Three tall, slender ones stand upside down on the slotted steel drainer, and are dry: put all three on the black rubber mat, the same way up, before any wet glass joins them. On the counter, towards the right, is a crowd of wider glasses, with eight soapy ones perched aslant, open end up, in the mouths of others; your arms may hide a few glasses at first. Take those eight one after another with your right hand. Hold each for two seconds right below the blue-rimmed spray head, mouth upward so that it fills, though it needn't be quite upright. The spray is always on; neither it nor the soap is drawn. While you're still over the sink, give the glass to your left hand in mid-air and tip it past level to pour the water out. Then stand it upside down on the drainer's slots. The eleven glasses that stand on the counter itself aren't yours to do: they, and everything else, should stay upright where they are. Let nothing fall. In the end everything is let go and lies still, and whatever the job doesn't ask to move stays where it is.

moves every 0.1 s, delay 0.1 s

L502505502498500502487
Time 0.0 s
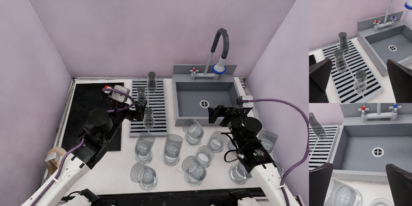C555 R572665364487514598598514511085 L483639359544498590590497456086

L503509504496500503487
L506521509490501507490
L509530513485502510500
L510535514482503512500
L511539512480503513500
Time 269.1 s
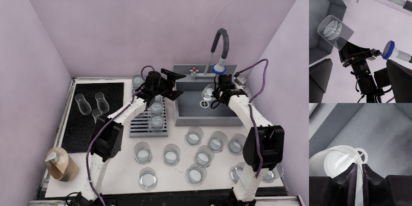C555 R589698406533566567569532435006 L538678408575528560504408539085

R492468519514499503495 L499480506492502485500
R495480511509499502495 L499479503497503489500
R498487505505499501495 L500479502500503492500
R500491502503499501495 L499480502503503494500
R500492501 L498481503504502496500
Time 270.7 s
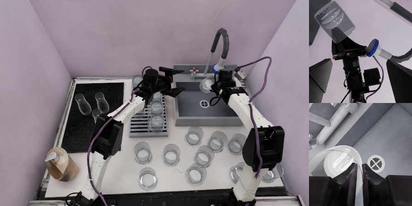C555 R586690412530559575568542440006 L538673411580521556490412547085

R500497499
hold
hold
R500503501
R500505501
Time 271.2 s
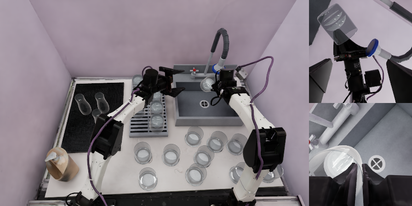C555 R586688412530558576568543441006 L538673411580521556490412547085

R500506501
R501506501
R501505501
R500505501
R500505501
R500505501
R500505501
R500505501
R500505501
R500505501
R500505500
R500505500
R500505500
R500505500
R500504500
R501503500
R500503500
R500503500
R500503500
R498502500501499502495
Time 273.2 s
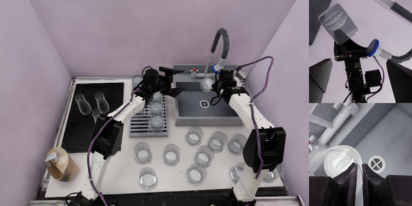C555 R586688412530557576568543441006 L538674411580522556490412547085

R496501499502498504495
R489498498505496509495
R483497497507494514495
R476494493509491520495
R474487490511491523495
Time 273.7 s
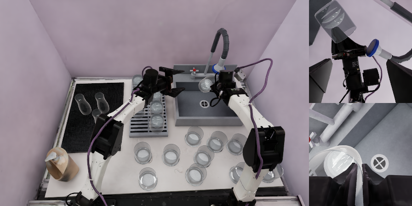C555 R584692413524558578568547444006 L538674411580522556490412547085

R475475486513491526495
R474464486516491527495
R473459484517490528495
R471460482516488528495
R470463479515487528495
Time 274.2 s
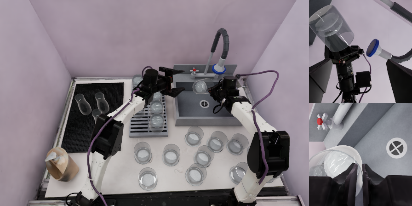C555 R576692409503555583558567454006 L538674411580522556490412547085

R469465476513486527495
R469462475512485527495
R469457475511483527495
R471449479510483526495
R474445481509483525495
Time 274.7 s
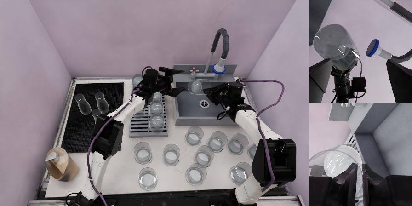C555 R568686403477544587542585468006 L538674411580522556490412547085

R478450483507485521495
R482455484506487517495
R486461487505490512495
R490464489506493509495
R493466490506495507495
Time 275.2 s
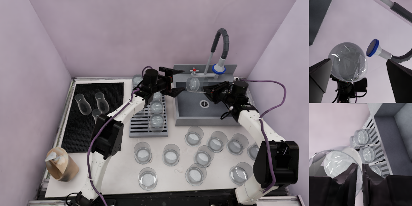C555 R562679401461537584529592473006 L538674411580522556490412547085

R495470491505496506495
R496471491505497505495
R497472491505497504495
R497474492505497503495
R497480494504498502495
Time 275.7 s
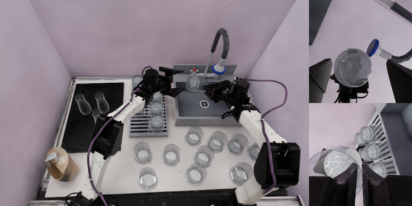C555 R562675400457534584526593476006 L538674411580522556490412547085

R498491498
hold
R500508502
R501509502
R501509502
R501508502
R501508502
R501508502
R501508502
R501508501
R501507501
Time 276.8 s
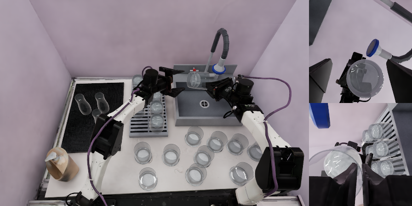C555 R561669398455529584525595480006 L538674411580522556490412547085

R501505501
R501503500
R500503500
R500502500
R500502499
